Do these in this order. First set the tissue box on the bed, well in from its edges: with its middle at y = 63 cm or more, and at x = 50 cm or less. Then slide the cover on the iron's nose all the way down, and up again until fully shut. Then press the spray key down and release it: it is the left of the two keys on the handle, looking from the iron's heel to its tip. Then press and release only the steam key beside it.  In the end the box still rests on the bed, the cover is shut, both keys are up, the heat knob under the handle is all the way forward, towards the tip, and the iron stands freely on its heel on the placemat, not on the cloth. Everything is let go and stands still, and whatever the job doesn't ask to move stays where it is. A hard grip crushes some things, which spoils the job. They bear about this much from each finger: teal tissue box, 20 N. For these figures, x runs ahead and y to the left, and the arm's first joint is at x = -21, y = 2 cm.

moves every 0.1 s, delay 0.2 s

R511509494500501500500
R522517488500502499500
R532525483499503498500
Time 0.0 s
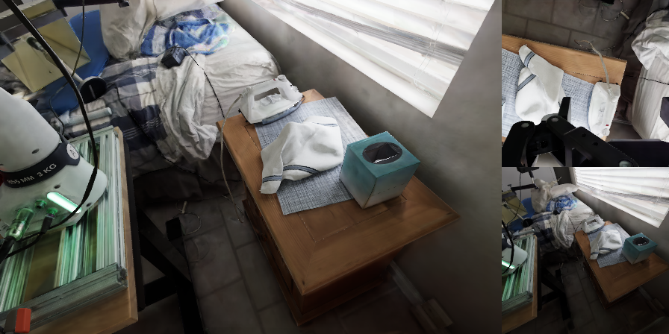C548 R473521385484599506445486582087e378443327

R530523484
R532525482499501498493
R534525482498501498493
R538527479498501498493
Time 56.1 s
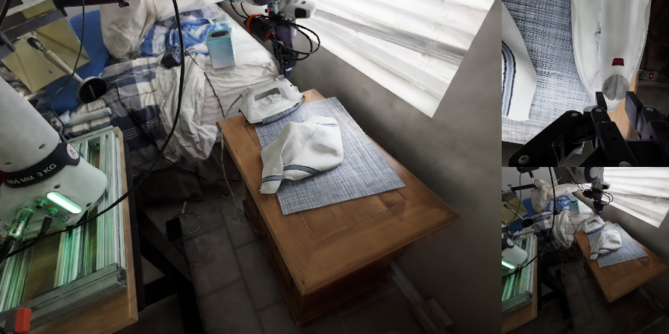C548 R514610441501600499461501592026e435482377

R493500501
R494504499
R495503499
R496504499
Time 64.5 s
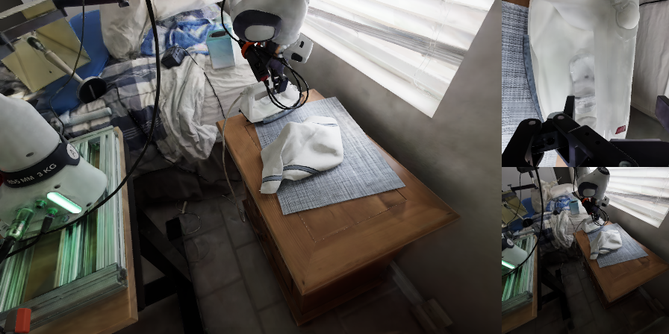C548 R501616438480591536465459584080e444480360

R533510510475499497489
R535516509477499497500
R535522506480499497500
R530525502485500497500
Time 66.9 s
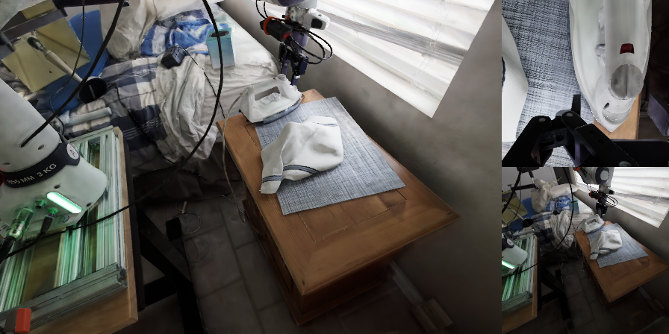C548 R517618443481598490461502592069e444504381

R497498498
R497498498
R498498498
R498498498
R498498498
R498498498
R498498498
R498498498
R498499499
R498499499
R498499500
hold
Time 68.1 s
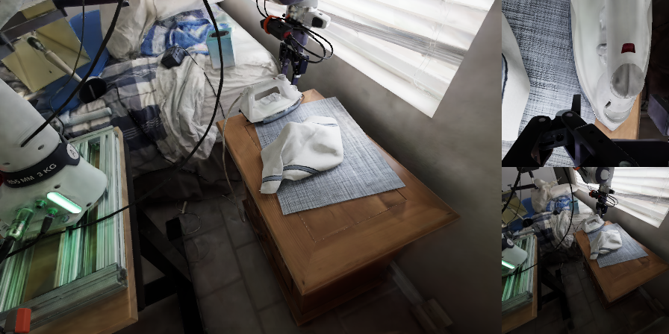C548 R517617442481598490461502592069e444504381

hold
hold
R500501502
R500501502
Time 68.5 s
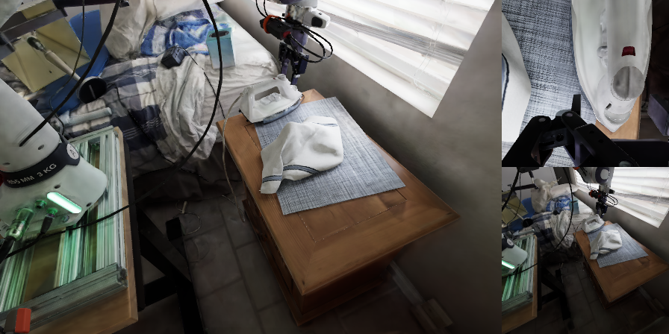C548 R517617442481598490461502592069e443503380

R498507504500498500500
R497512505499497500500
R497516506499496499500
R499518506498496499500
R501519505498496498500
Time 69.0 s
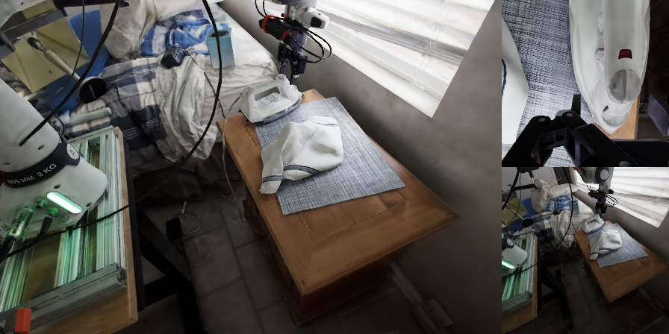C548 R516617442480597490460502592069e443503381

R503519504499497498483
R505519504499498498483
R506519503500498498484
R506519503
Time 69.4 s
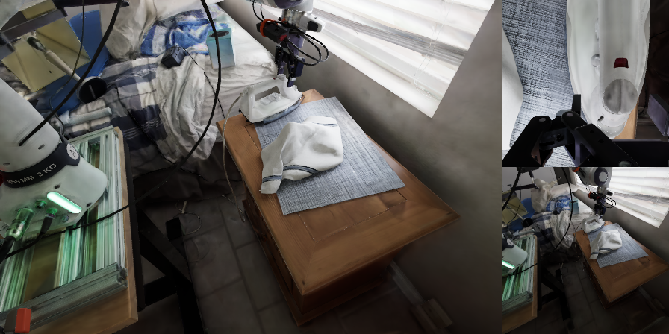C548 R513620443480597488459503591053e443504381

R507516504500498498500
R507513504
R507511504
R508509505500498497500
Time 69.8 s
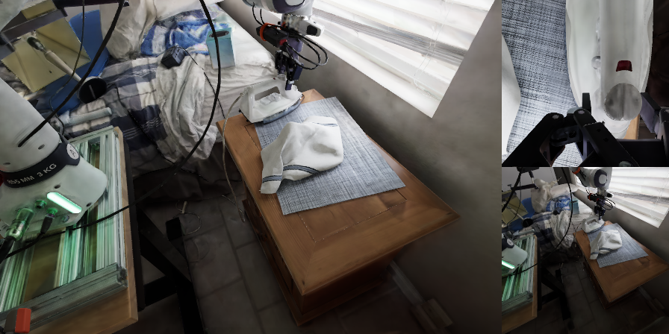C548 R513623442480597488459503591052e443505382

R508509505500498497500
R507509504
R506507504
R505504503
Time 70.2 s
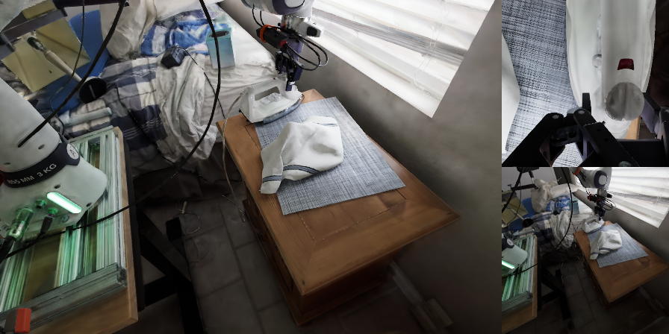C548 R514624443481597488458503591052e443506382

R504501501
R503499500
R501497498
R500497498
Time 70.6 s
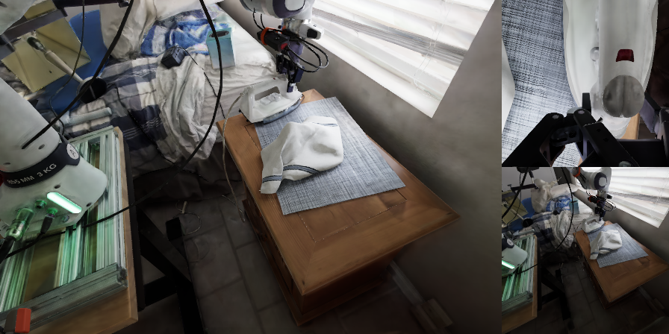C548 R515626444482598488457503590052e443509382

R499498498
R498498498
R497499498
R497499498
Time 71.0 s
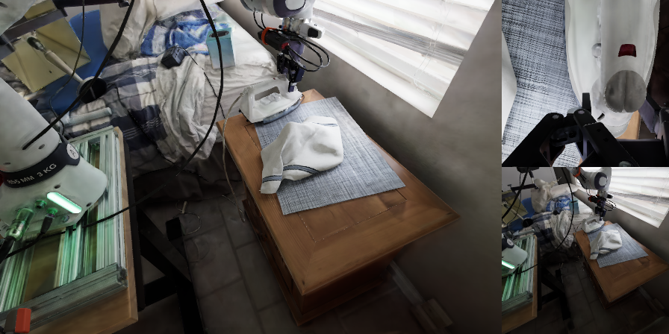C548 R516626444483598488457504590052e443509383

R497499498
R498499498
R498498499
R498498499
R499498499
R499498499
R499498499
R499498500
R498498500
R499498500500500501460
R499499500500500501460
R499499500500500501460
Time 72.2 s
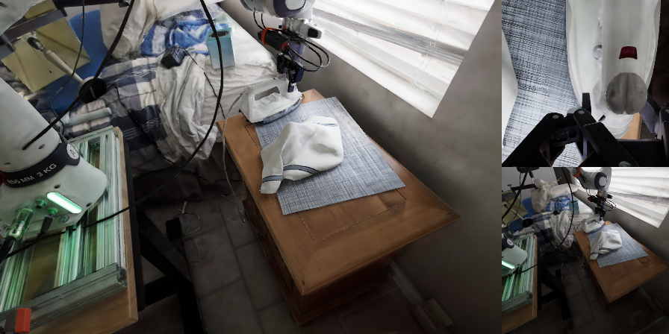C548 R515626443482598487457504590051e443509383

R500499501501500500463
R500499500501500500463
R500499500501500500463
R500499500
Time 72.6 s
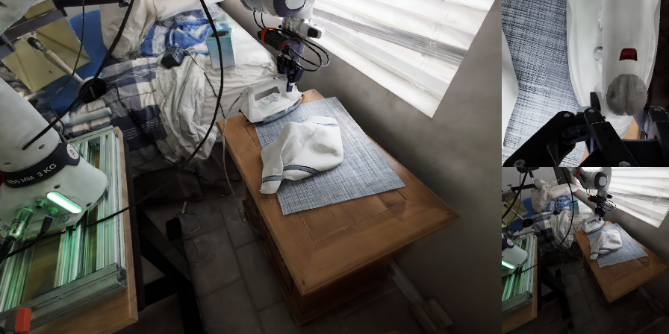C548 R515625443482598487457504590037e443509383

R500500500
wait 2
R498496500
R496493499
R491486497500501501490
R487480495499501502490
R477470491498501505490
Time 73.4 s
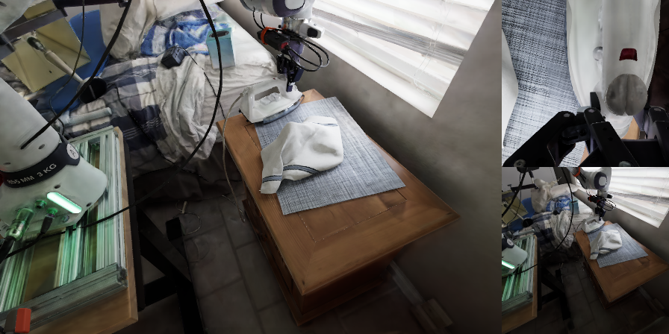C548 R515625443483598487457504590037e443507382

R469462488496501508490
R462453486495501510490
R459449485495501510490
R463446489496501509490
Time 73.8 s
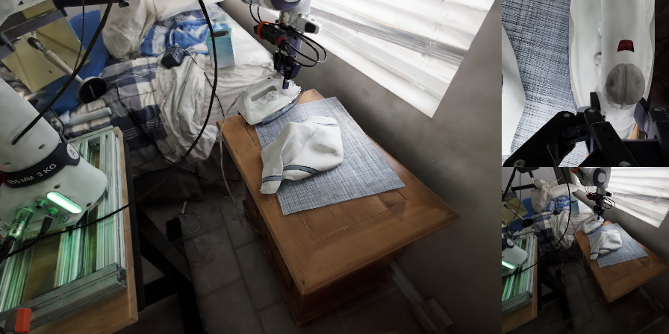C548 R510619440479597485457504590037e442501381

R468444492497501508490
R475443496498501506490
R482442499499501505490
R488455502499501503490
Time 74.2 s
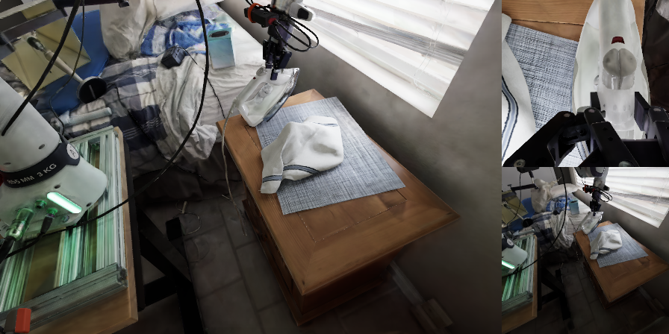C548 R500605435470593481456504590037e438490379

R492468503
R494481504
R495489505
R496490505
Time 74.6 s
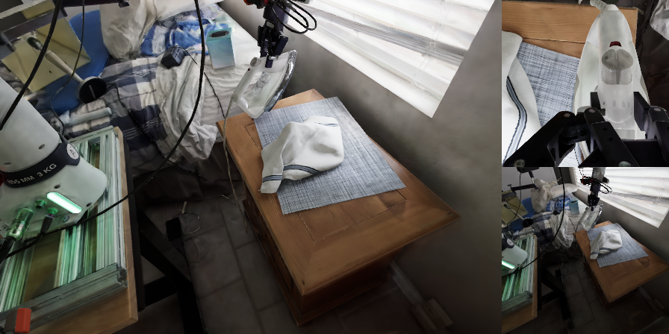C548 R498597435468593480456504590036e436485377

R498490505
R499490505
R501492504
R502495503
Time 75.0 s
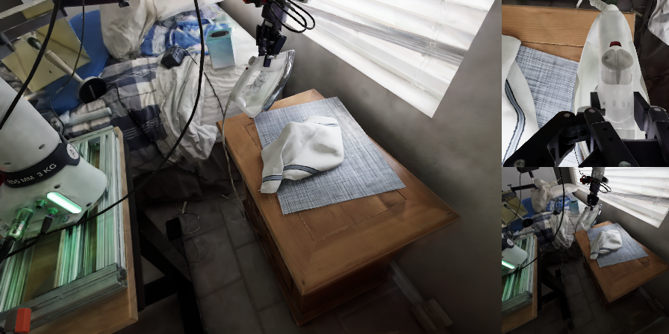C548 R496596435467592480456504590036e436484377

R503498502
R502501501
R502503501
R501503500
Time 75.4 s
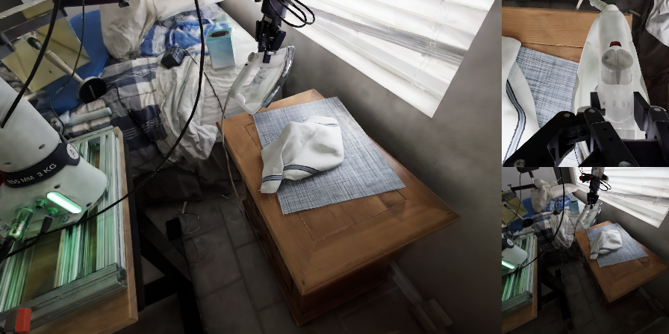C548 R497593436467592480456504590036e436483377

R501503500
R504502495500508499490
R506500490500516498490
R508499484500522497490
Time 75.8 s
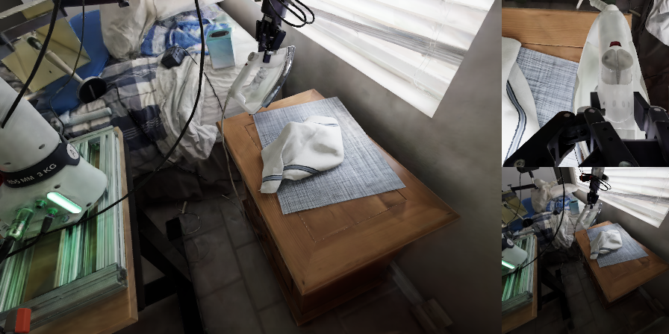C548 R497593436467592480458504590036e436483377

R510498479500525496490
R508496476500526496490
R505494475500527496490
R501493475500527496490
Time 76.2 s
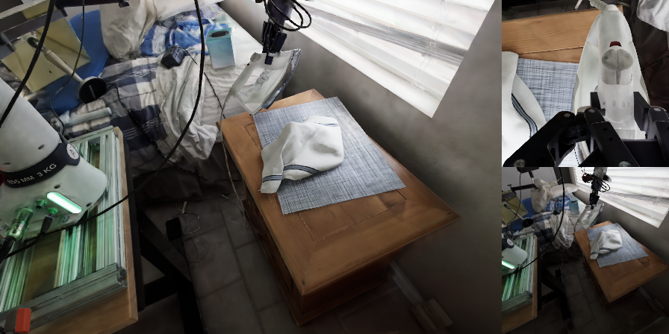C548 R499594434465593486477506597036e437482375

R500493476500527495490
R498494476500527495490
R497495476500527495490
R497495476500527496490
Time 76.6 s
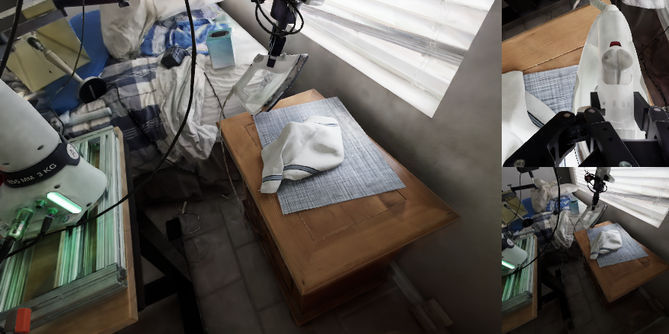C548 R502593428465594495505507600036e436478371

R497496476500527495490
R497496478500527495490
R496497479500527495490
R495497480500528495490
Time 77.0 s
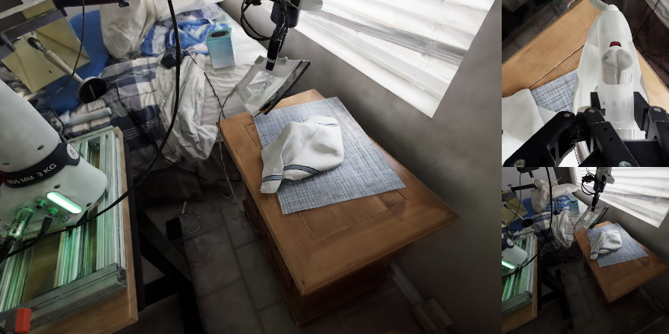C548 R502593423468595503535508593036e433472368

R495498481499528495490
R495498482499528495490
R495499483499527495490
R495499485499527495490
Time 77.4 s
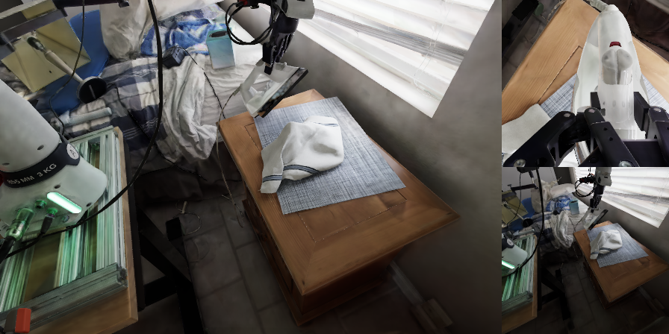C548 R502594420471595509556509582036e431468365

R495499486498527494490
R495499487498527494490
R496499488498528495490
R496499488498528495490
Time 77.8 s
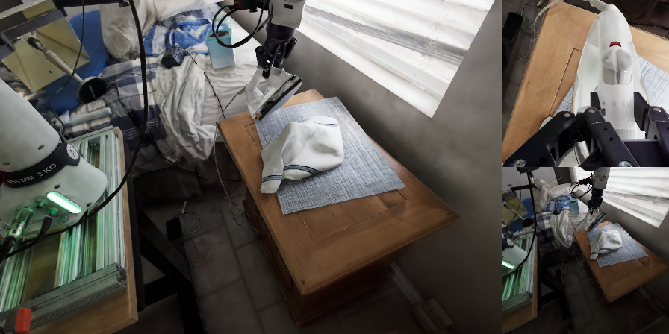C548 R501596417477596514576509564036e428466364

R497499488498528495490
R498500488497527495490
R498500489497527495490
R498497491498519495490
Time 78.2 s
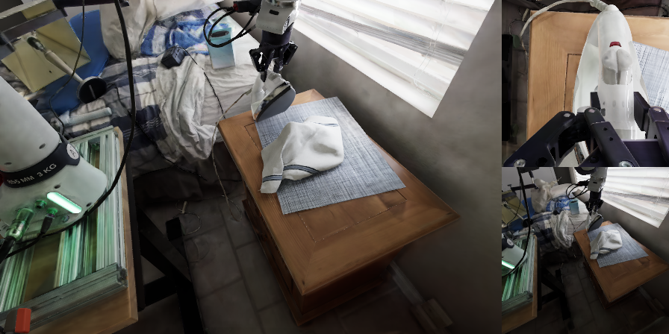C548 R500598416482597516591510540036e426464364

R500494492500512495490
R501492493501506495490
R502490492501503495490
R503490492501502495490
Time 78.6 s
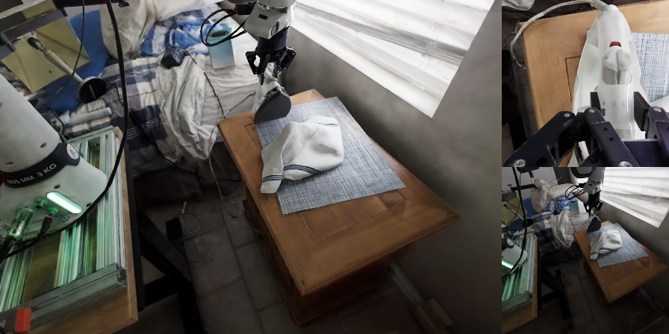C548 R499600415485598516597511523036e424463365

R502491492501502495490
R501492494501501496490
R498494496
R498497498
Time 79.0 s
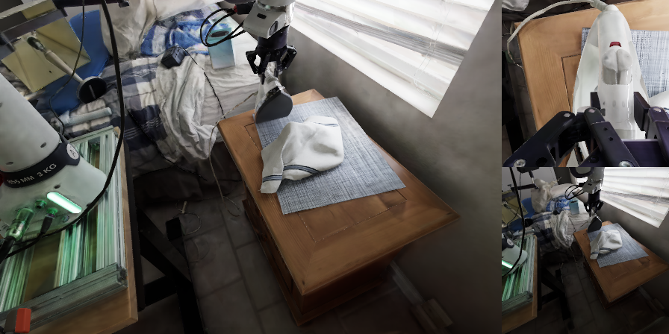C548 R500599414489598517598507521036e423462364

hold
R501502501
R502503501
R503502501
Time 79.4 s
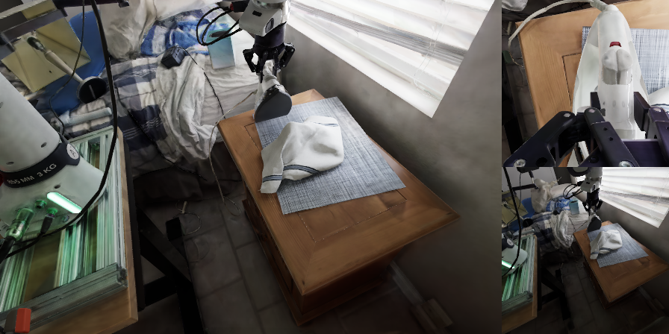C548 R499597413490598518598506520036e421460363

R503502501
R503507501
R504510502
R504511502
R504514502
R504516502
R504515502
R503516503
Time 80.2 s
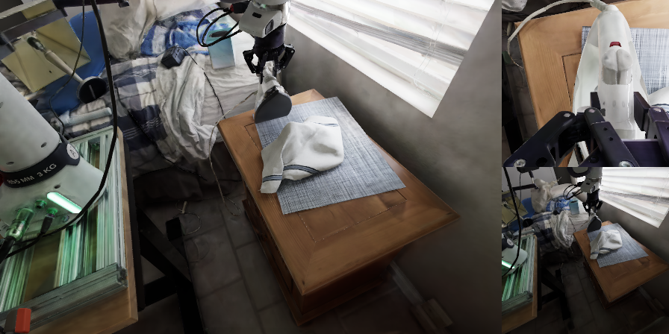C548 R499598413490598518598506519036e422461363

R503516504
R503514504
R503512504
R503509504
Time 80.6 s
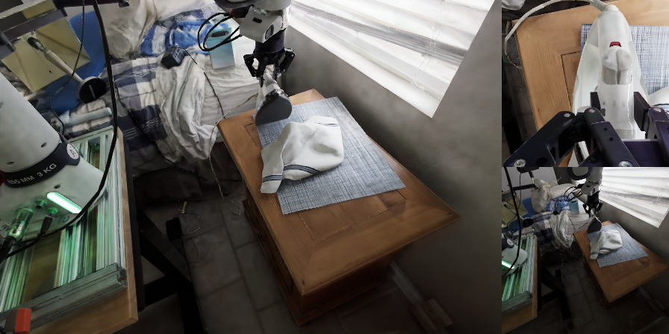C548 R499601412491598517598506519036e422461364

R503508505
R503508505
R504508504
R504508504
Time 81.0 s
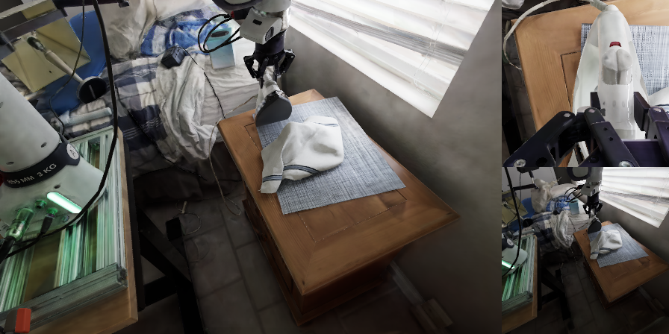C548 R499601413491598517598506520036e423462364

R503508502
R502507501
R501507501
R500506501
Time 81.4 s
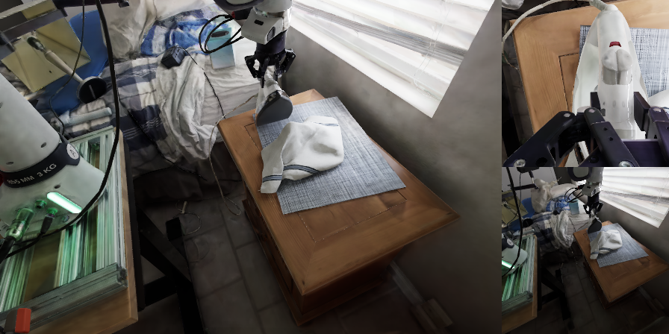C548 R500601413491598518598505521036e423462365

R499506501
R499505501
R498505501
R498505501
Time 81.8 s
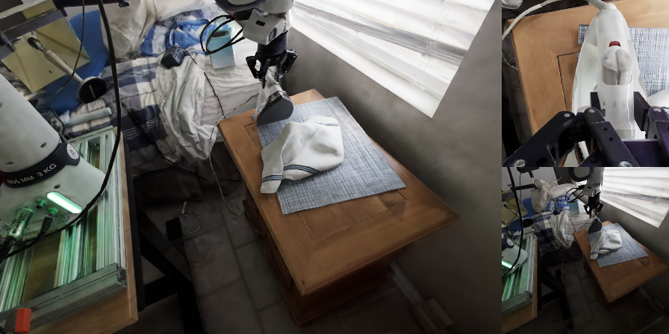C548 R501602413491598518598506521036e424463365

R497505501
R497505500
R497505500
R497505500
R497506502497500500490
R497508503494500498490
R496507505491500497490
R495507507487500496490
R495507508484501496490
R495507507483501496490
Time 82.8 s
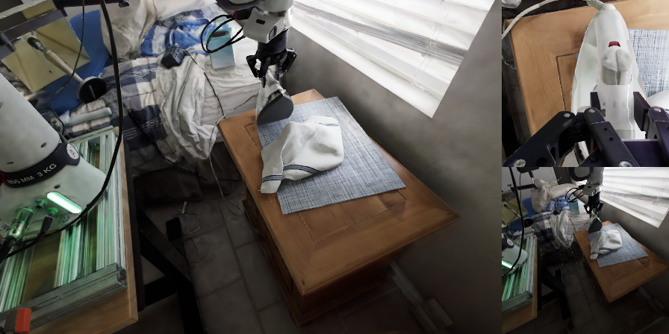C548 R501602415491598516597505522036e423463366

R496507507483501496490
R496508506483501496490
R496509506483501496490
R496509506483501496490
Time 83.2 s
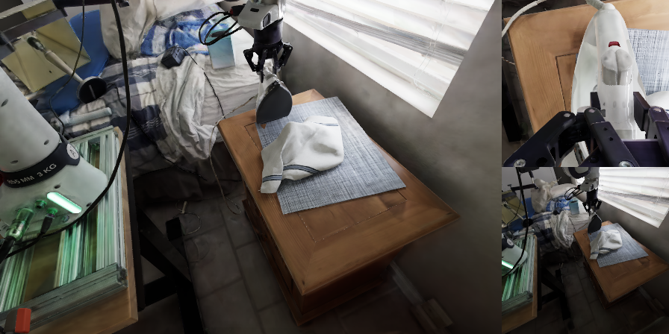C548 R499601420495600505598504522036e421464371

R496509507482502496490
R495510508481502496490
R495510509480502496490
R495511509480501495490
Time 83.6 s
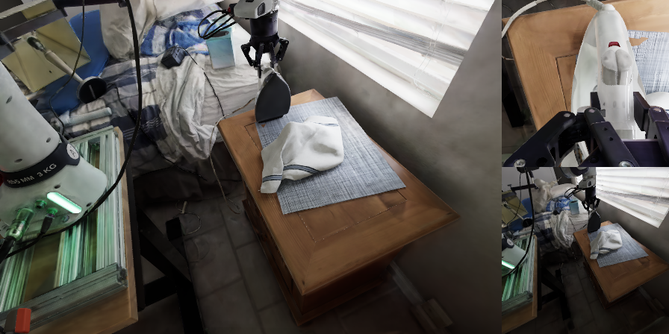C548 R498600425497600493598504521036e418467377

R496512508482501496490
R496512506484501496490
R497513504485502496490
R499513501485502496490
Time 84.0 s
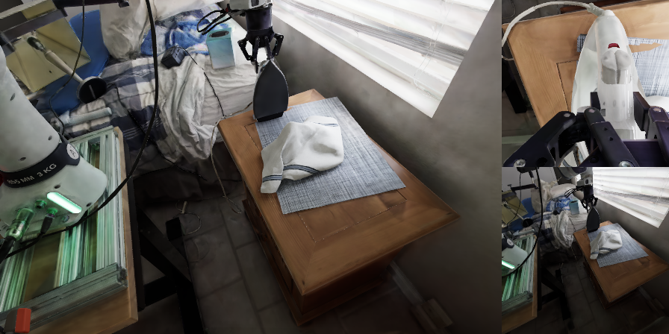C548 R496601434500598482598504521036e416472384

R499513501485502496490
R500513500485502496490
R502511494487502496490
R503510491487502496490
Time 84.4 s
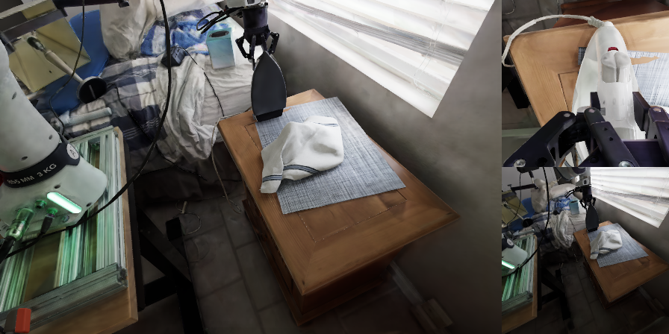C548 R494603442501597476598504521036e415478389

R504508488487502496490
R505507487487502496490
R506505485488502496490
R506504484488502496490
